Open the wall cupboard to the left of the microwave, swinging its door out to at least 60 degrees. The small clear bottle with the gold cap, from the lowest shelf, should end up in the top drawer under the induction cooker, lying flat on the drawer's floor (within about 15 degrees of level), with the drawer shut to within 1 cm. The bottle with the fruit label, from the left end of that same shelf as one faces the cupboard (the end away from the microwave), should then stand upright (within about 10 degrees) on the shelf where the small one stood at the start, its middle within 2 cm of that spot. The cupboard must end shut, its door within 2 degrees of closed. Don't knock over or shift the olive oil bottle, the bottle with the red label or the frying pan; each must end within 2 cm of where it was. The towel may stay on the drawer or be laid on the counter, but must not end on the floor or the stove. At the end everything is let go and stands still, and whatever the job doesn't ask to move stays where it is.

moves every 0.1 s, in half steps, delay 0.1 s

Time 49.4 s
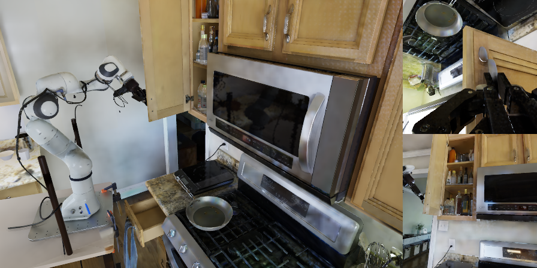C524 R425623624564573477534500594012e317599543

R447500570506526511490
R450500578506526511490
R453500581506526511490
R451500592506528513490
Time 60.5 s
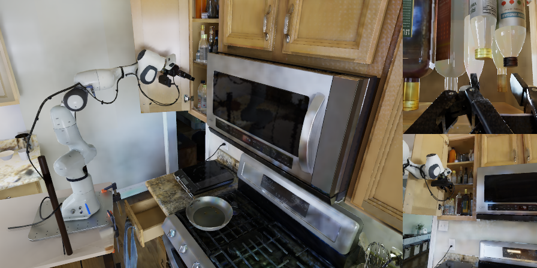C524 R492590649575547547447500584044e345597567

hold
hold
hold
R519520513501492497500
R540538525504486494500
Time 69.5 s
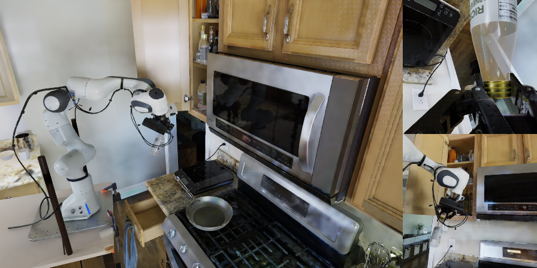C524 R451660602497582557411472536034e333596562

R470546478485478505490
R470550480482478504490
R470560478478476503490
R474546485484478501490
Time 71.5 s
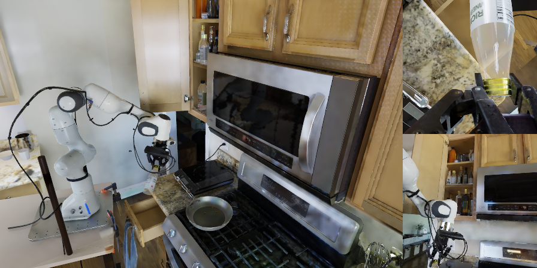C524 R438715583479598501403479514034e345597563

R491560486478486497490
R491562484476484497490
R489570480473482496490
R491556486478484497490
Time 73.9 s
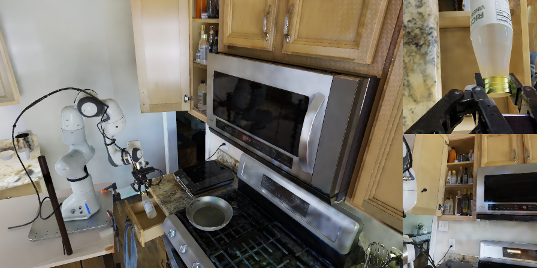C524 R416762581518593468414500450034e364601561

R513484500496492489490
R516482499497496491490
R521480499497498491490
R520480497497498491490
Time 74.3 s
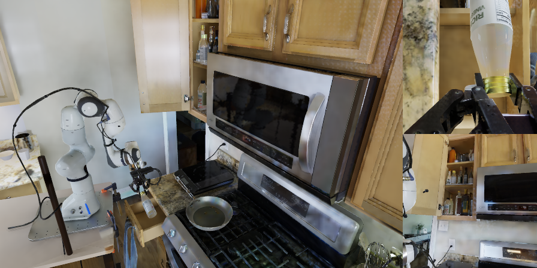C524 R415762582520593468415501447034e364601562

R522480497497498491490
R520480497497498492490
R520482497497498492490
R516486497
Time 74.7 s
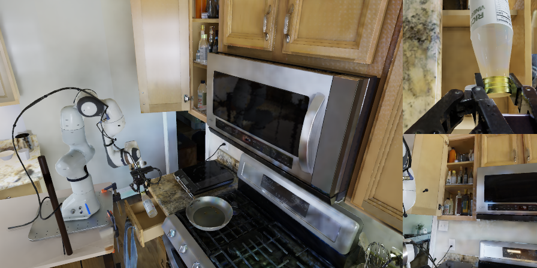C524 R416761582523592468415503447034e363600562

R508492497
R503496497
hold
R497504497
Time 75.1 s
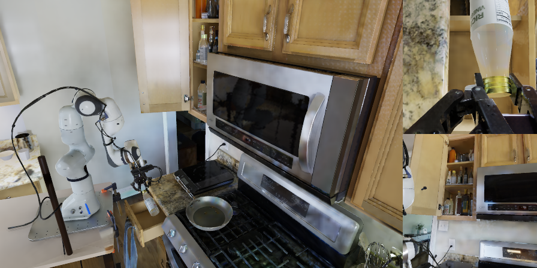C524 R418759582525591468416504446034e361600562

R495504497
R495504497
R495504497
R495504497
R497502499
hold
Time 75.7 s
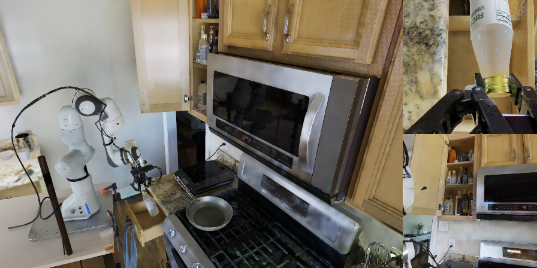C524 R417759581525591468416504446034e362600562

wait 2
R491528511
R485556524
R481570532
R480588542
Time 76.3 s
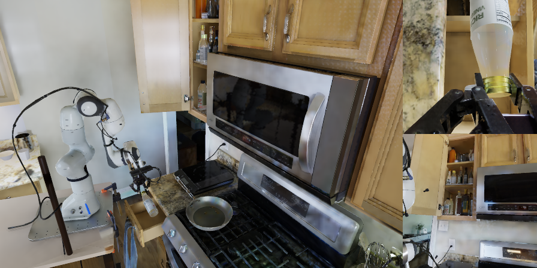C524 R416762581526591467416504446034e365601562

R482598546504502505490
R485594545504502505490
R486602540504502505490
R489606535504502505490
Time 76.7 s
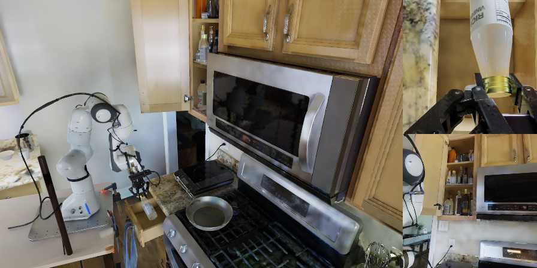C524 R413772586526591467416505446034e380608563

R490590528
R491594524502502506490
R494596519
R494604515
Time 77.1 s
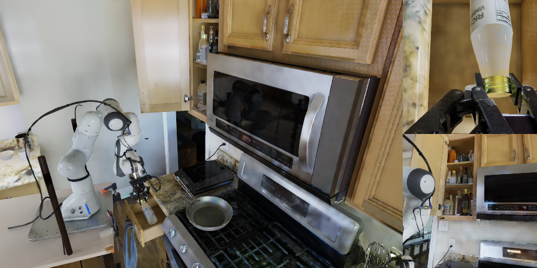C524 R412784589526591467416504446034e393618564

R494606513
R491586509
R491580509
R490570508
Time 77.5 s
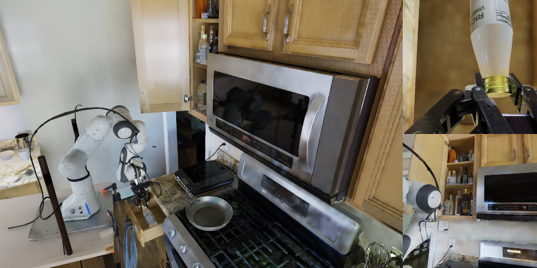C524 R412796590526591467416504446034e402629566

R490562508
R489556506
R484546508
R481544506504502505490
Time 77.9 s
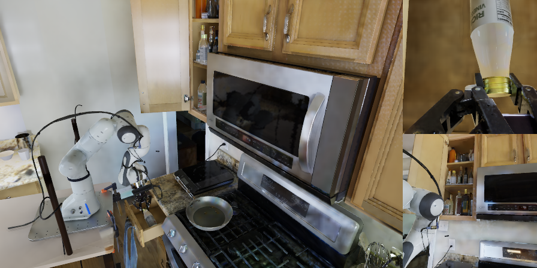C524 R414802590527590467416505446034e406636567

R480544504504502505490
R480544503503502508490
R480546503503502508490
R478542503503502508490
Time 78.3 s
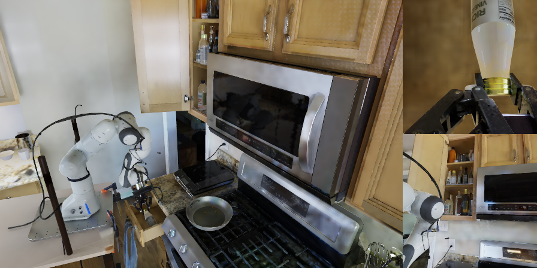C524 R414805590527590467416505446034e408638568

R476540504503502508490
R475540502503502508490
R475534502503502508490
R473530503503502508490
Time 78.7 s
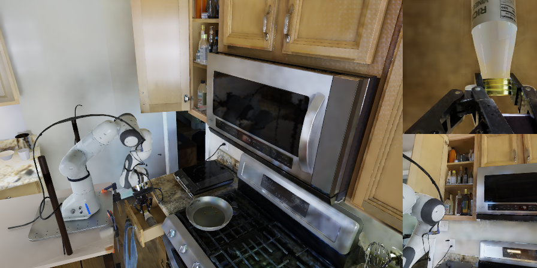C524 R415807590527590467416505446034e409640568

R473526503503502508490
R473524503503502508490
R473524503503502508490
R473524503504502507490
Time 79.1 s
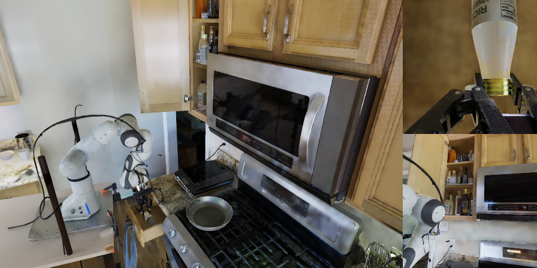C524 R414808590527590466416505446034e410641568

R476522504504502507490
R480518504504502505490
R487510504
R494504506
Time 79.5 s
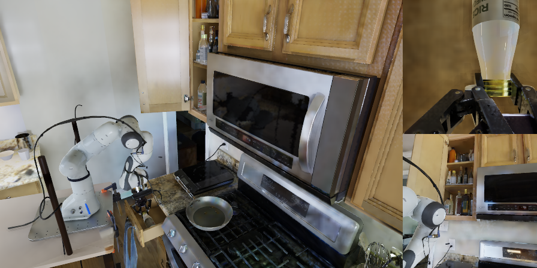C524 R411811589525591467415503447034e411644568

R499498504
R501496504
R503494503
R503494501
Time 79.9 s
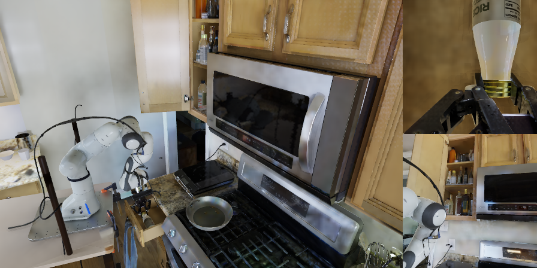C524 R411811590524592468415503447034e411644568

R503494501
R504494501
R504494501
R504494501
R504494499
R504494499
R504494499499498498519
R502494499500498500519
R501496497498500501519
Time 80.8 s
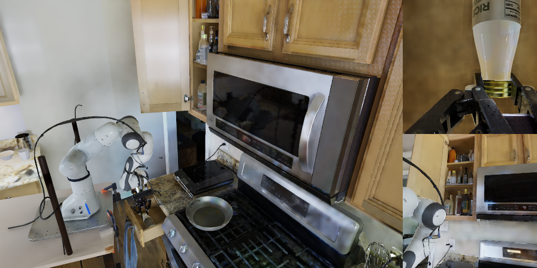C524 R412811590524592468415504447041e411644568

R499496498498500501512
R494500496
R492502496
R492502496
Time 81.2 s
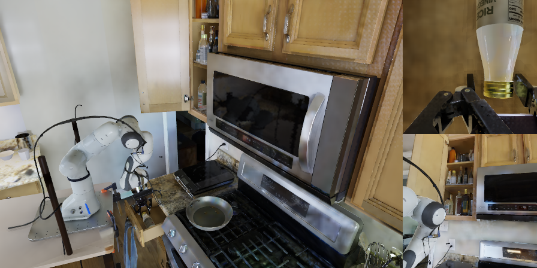C524 R412810590525592468416504447053e411643568

R495502497
R497502497
hold
hold
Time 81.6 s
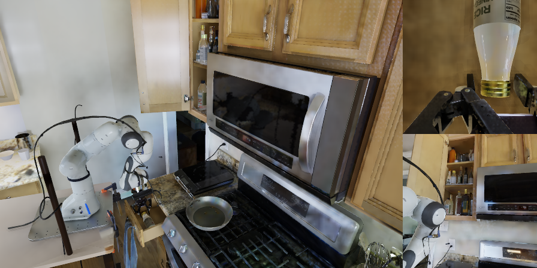C524 R411810590524592468415504447053e410643568

hold
R501466497
R503432497
R506388492502504499460
